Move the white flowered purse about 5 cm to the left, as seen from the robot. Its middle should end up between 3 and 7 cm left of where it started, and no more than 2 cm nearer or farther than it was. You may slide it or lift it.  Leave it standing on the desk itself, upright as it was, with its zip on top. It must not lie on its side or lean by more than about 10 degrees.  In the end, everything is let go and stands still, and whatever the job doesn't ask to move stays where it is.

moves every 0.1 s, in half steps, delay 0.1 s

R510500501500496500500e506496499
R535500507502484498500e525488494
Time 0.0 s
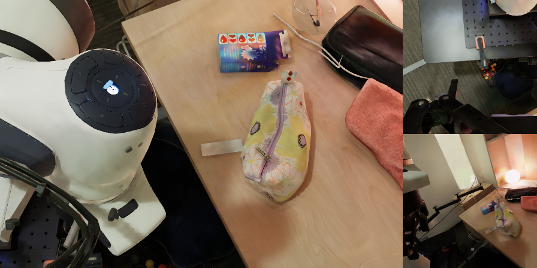C562 R454665303470595502505500600087e363570334

R577502517501466494500e555476488
R626506534503446492500e592466483
R672514558506428489500e633456483
R707526589509412491500e670454486
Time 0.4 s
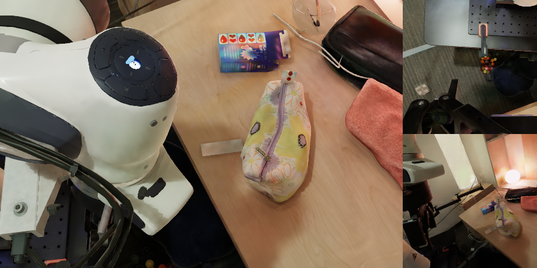C562 R467666307477597495483501598087e371567333

R728544623511400490500e699462495
R735564658513392492500e718474509
R669554621512422496500e667486512
R660566643512420498500e669502522
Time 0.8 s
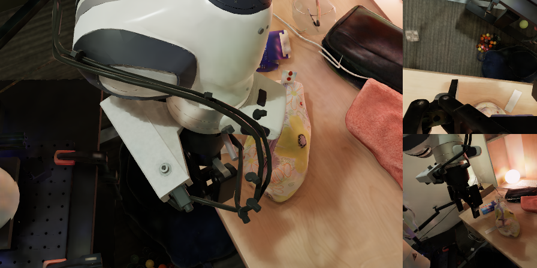C562 R498673328488599490437500578087e393563333

R656574667515414494500e664514531
R655584706519404491500e666528543
R612566660516430496500e626524534
R594570662516434496500e619532537
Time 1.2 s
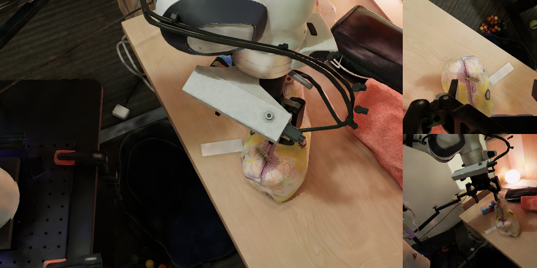C562 R517684354496600492411500545087e414564337

R581568652516438496500e605536539
R570560646515444494500e591536539
R551548614512458496500e571530532
R534528568508474499500e545520520
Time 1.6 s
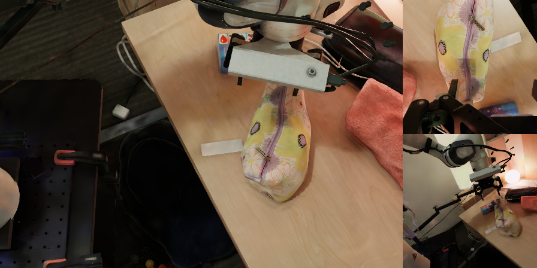C562 R526694375500600497402500518087e427568342

R522512529506486499500
R518498510506494499500
R513494504
R510494503
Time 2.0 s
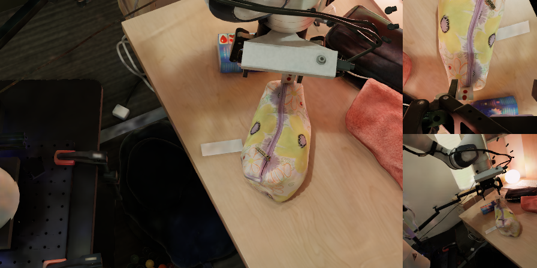C562 R528695378500600498401500513087e431570344

R508496501
R506498501
R504498499
hold
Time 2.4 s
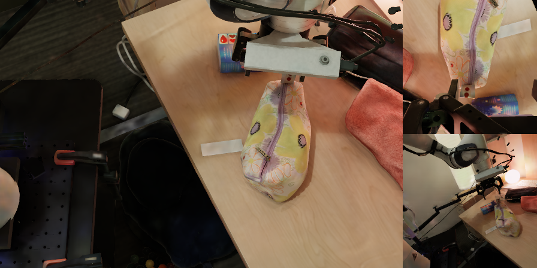C562 R529695378500600500401500513087e431570344

hold
hold
hold
R518522514
R536542527
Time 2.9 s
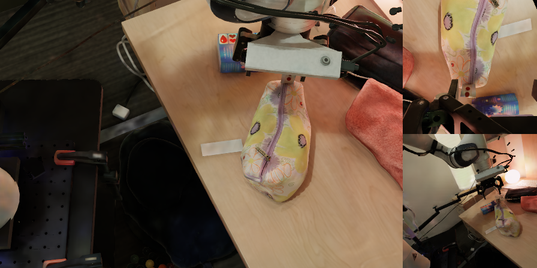C562 R529695379500600500401500513087e432571344

R543550534
R541572534
R535586531
R530590526
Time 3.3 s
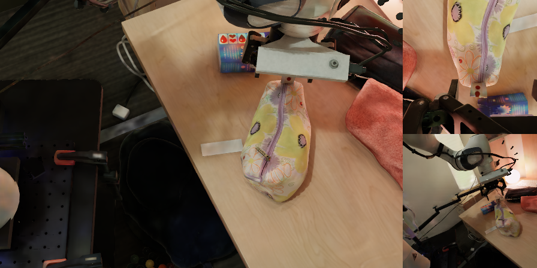C562 R534703382500600501401500512087e439575346

R521566519
R514558512
R509548509
R507544505
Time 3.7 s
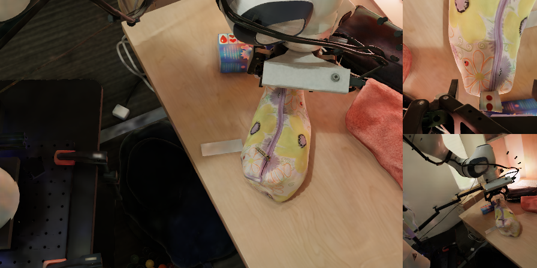C562 R536713384499600502401499512087e446580348

R505540505
R505532503496502499500
R503526504494502499500
R502522502494502499500
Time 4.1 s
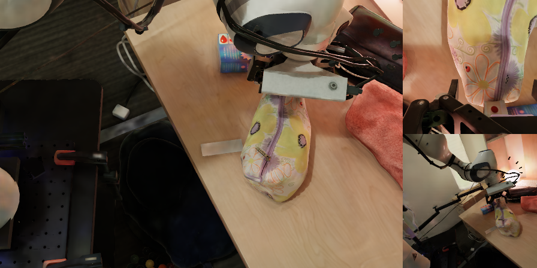C562 R537719384499600502401499512087e449583349

R502520502494502499500
R504520499493502497500
R504522499493504497500
R502520500493504497500
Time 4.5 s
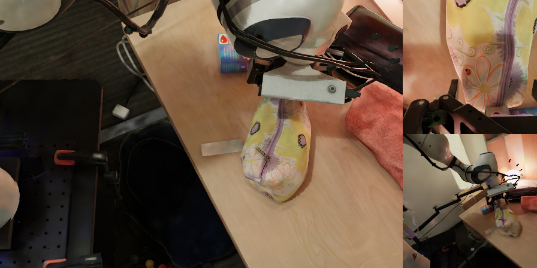C562 R537722385499600502401499512087e450584350

R502516500494504499500
R502508500494502499500
R502504500494502499500
R502502500494502499500
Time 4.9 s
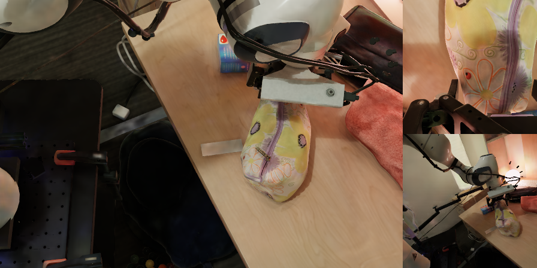C562 R537724385499600502401499512087e451585350

R502500498494502499500
R500500498494502499500
hold
R498500500498502498460
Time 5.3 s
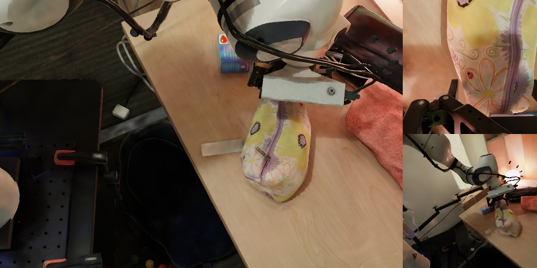C562 R537724385500600501401500512087e451585350

R498498500498502500460
R500498498500502500460
R498498498500500500460
R497494505500500500460
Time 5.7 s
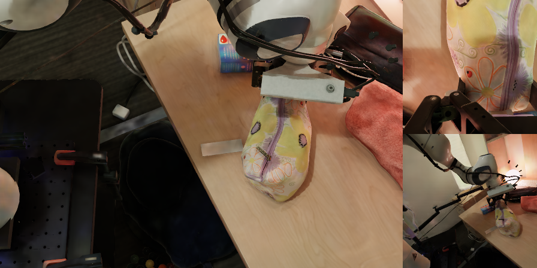C562 R537723385500600500401500513071e451585351

R498488514500500500460
R498488531500500500460
R500488542
R502490540
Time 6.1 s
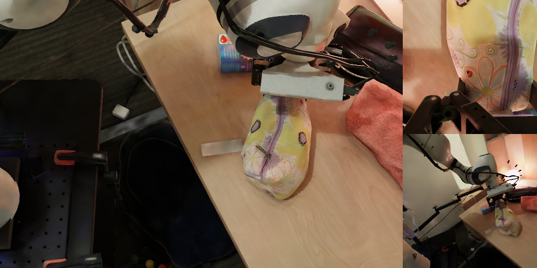C562 R537723387501600500401501513071e451585352

R503490538
R505490532
R506490527
R506490525
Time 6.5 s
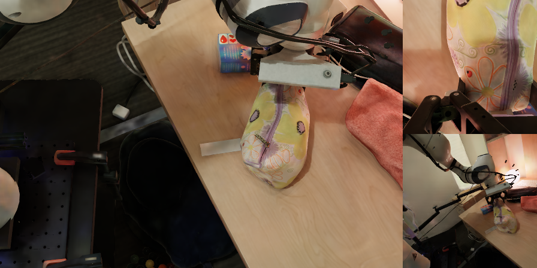C562 R537723392501600500401501513071e451586354

R505490523
R505492523
R505494523
R503494522
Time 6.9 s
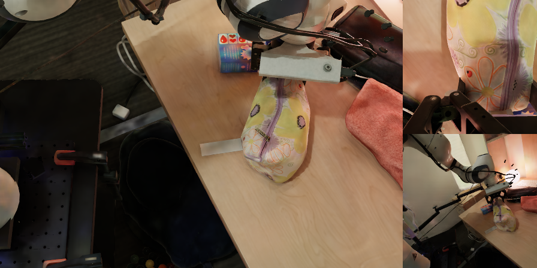C562 R538723395501600500401501513071e452587355

R503494518
R502494512
R501494508
R501494506
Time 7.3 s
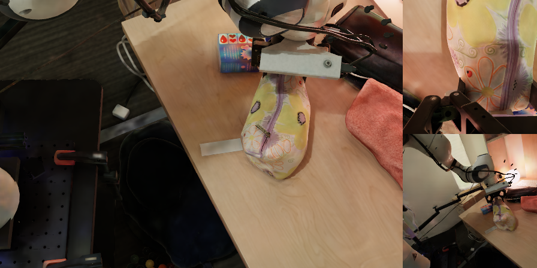C562 R538723397501600500401501513071e452587355

R501494506
R501494506
R501494506
R501494504
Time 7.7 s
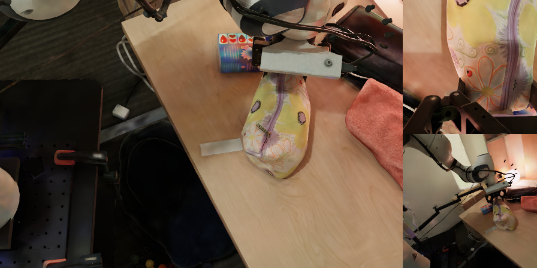C562 R538723397500600500401500513071e452588356

R500494502
R500496498
hold
hold
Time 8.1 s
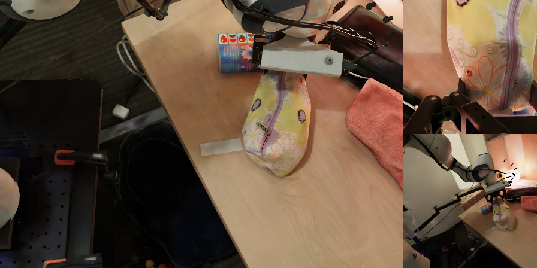C562 R538723398500600500401500513071e452588356

hold
hold
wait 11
R496498501500500500517
R496496501500500500517
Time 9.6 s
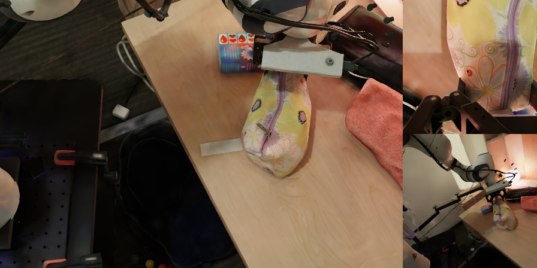C562 R538723397500600500401500513071e452588355

R496494501500500500517
R496492501500500500511
R496470499
R496450499
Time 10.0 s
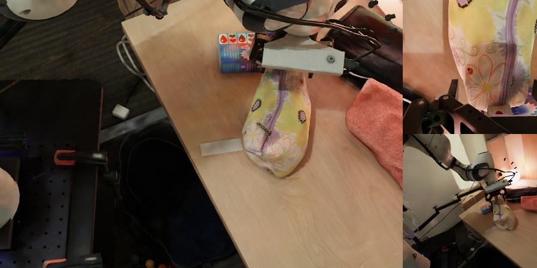C562 R539721397500600500401500513088e451586355

R496418499
R494392501
R494378501
R494372503
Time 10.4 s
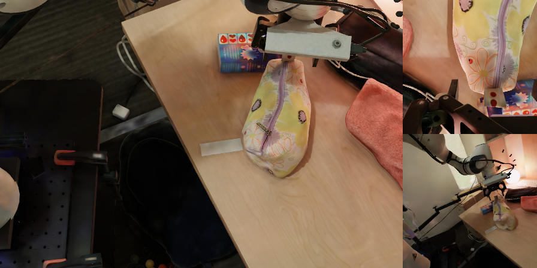C562 R539706397501600499401501513088e445581353

R497412505
R497456507
R499496508
R501518510
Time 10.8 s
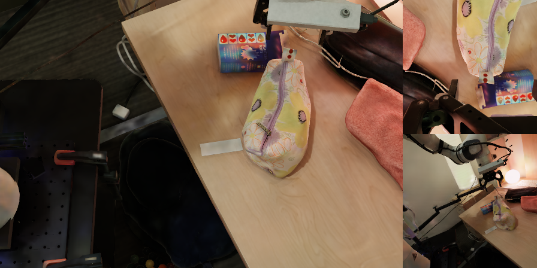C562 R538692396502600498401502513088e439576351

R501522510
R502522512
R504518512
R505512509
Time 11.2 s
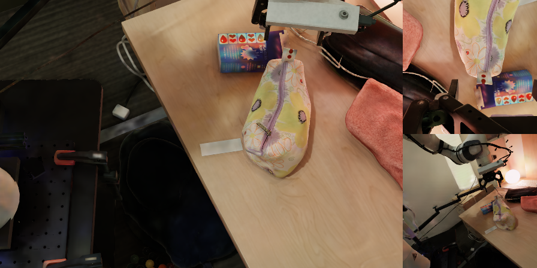C562 R537694396500600498401500514088e440576351

R509506509
R513500506
R511498505
R508498503
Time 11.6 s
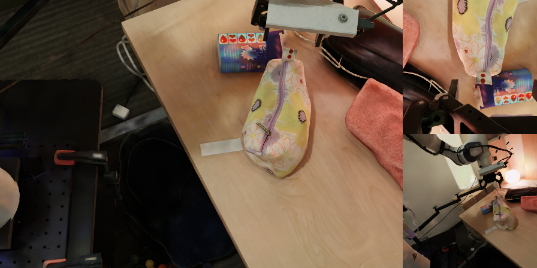C562 R538695397500600500401500513088e441577351

R504498501
hold
hold
hold
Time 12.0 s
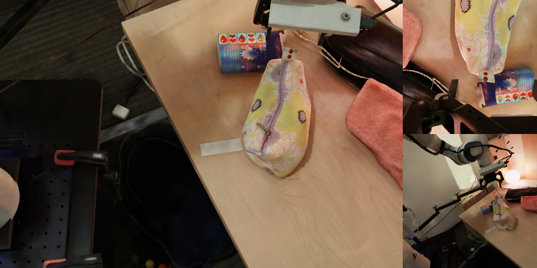C562 R538695397500600500401500513088e441577351

hold
hold
hold
hold
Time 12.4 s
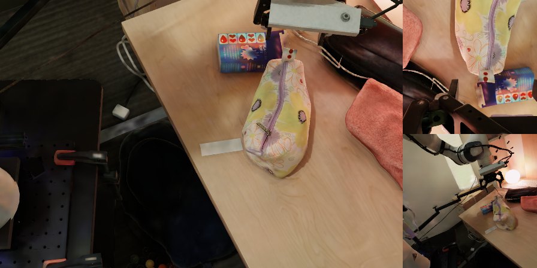C562 R538695397500600500401500513088e441577351

hold
hold
hold
hold
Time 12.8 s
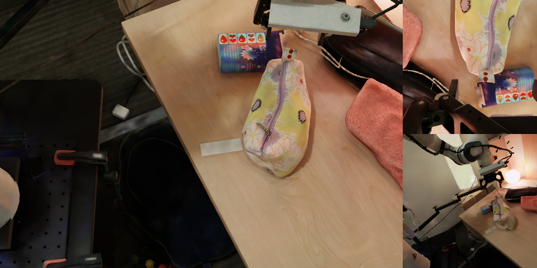C562 R538695397500600500401500513088e441577351

hold
hold
hold
